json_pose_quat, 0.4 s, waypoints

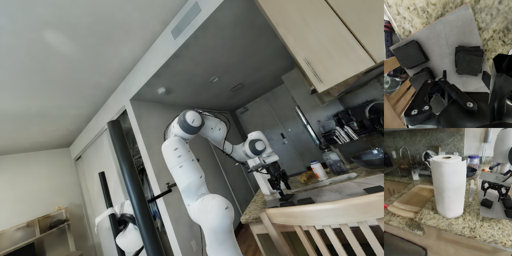R 463 88 41, 0 -2 -100, 98 20 0, 75. Camera -203 -599 346, 41 89 22, 87 -31 -38
{"arm": {"position": [0.463, 0.088, 0.041], "rotation": [0.005, 0.633, 0.774, -0.006], "gripper": 0.075}}

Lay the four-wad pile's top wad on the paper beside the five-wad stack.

{"arm": {"position": [0.466, 0.104, 0.027], "rotation": [-0.003, 0.692, 0.722, -0.001], "gripper": 0.074}}
